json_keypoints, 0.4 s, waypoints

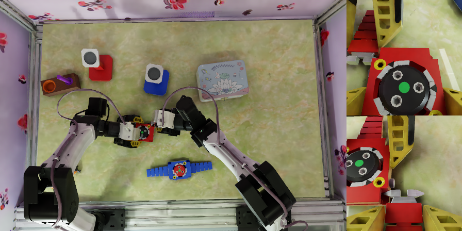R 363 77 20, 10 79 -60, 99 -13 0, 35. L 322 145 19, -10 -81 -58, -99 12 0, 66. Camera 307 20 862, 9 0 -100, -2 -100 0
{"right": {"points": [351.4, -18.4, 92.9, 336.1, 80.0, 20.5, 390.6, 73.1, 20.4]}, "left": {"points": [334.2, 242.1, 88.2, 279.5, 150.1, 19.0, 364.9, 139.8, 18.6]}}

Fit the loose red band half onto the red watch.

{"right": {"points": [336.9, -18.2, 95.8, 327.2, 79.2, 23.6, 367.4, 74.7, 23.3]}, "left": {"points": [333.0, 242.9, 84.2, 283.6, 152.2, 13.2, 355.4, 143.3, 11.5]}}
